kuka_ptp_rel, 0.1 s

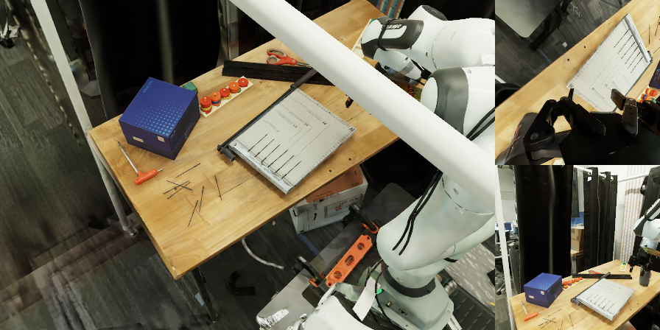R joints -22 0 -21 -137 26 128 -17, 388 -262 174, 16 33 -93, 67 66 35, 69. Camera -41 552 1234, 40 -36 -84, -67 -74 -1

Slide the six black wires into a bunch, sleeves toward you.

PTP_REL {A1 2.01, A2 1.48, A3 2.01, A4 0.59, A5 -1.78, A6 1.17, A7 8.40}
GRIP(39.8)
